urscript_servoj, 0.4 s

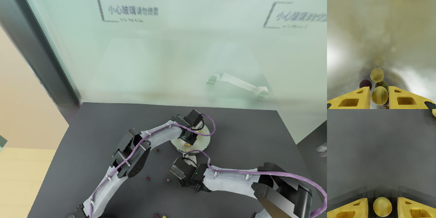R joints 57 98 47 -24 19 51, 215 -74 13, 41 3 -91, 6 -100 -1, 21. L joints -45 140 116 -40 -3 -8, 413 -92 38, 35 -29 -89, -60 -80 2, 12. Camera -74 36 826, 65 2 -76, 5 -100 2
servoj([1.0023, 1.7029, 0.8128, -0.4177, 0.3291, 0.8977]) # right
rq_move(197) # right
servoj([-0.7835, 2.4426, 2.0287, -0.6909, -0.0440, -0.1342]) # left
rq_move(222) # left

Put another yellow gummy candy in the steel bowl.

servoj([0.9956, 1.6775, 0.8292, -0.5014, 0.3172, 0.8761]) # right
rq_move(232) # right
servoj([-0.7755, 2.3222, 1.9506, -0.6923, -0.0743, -0.1390]) # left
rq_move(190) # left
